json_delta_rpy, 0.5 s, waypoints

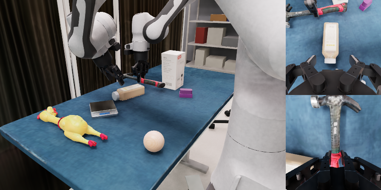R 615 -174 45, -1 0 -100, -2 -100 0, 23. L 589 43 96, -12 -45 -88, -97 22 2, 85. Camera -26 668 390, 55 -74 -38, -80 -60 0

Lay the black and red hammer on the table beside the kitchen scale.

{"right": {"position": {"x": 12.2, "y": 1.2, "z": -19.0}, "rotation": {"roll": -0.2, "pitch": -0.4, "yaw": 0.2}, "grip": 0.00}, "left": {"position": {"x": 6.5, "y": -5.7, "z": -0.8}, "rotation": {"roll": -2.3, "pitch": -0.6, "yaw": -1.3}, "grip": 0.99}}
